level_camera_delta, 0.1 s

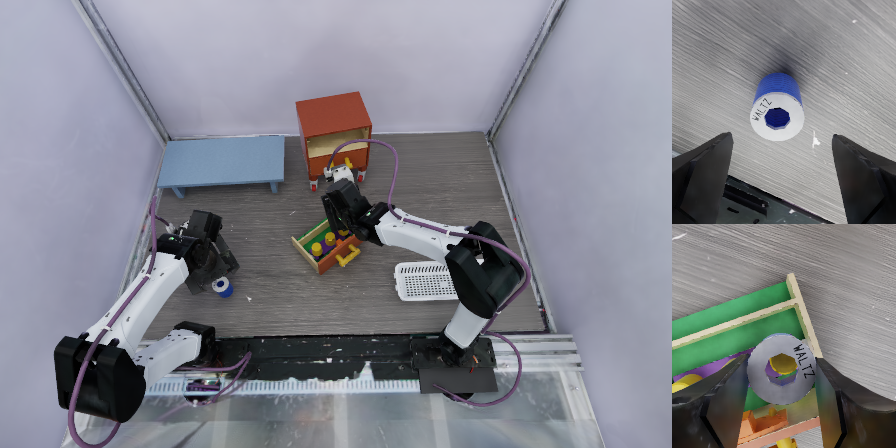R 8 818 510, -24 66 71, 93 -4 36, 43. L -313 841 339, -20 93 30, 81 -1 58, 72. Camera 929, -1 86 51, 100 1 0

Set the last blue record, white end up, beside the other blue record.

R501510500499500500457 L497517508501501499501
